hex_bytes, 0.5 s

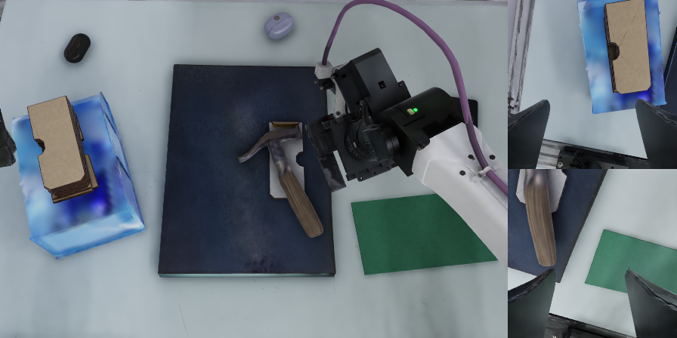R 148 725 307, -13 93 34, 92 -1 38, 69. L -352 587 277, -13 76 64, 98 0 20, 84. Camera 880, 0 92 39, 100 0 0

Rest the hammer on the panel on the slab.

74F93F6ED80D7FA80F2EC800800800800800800041
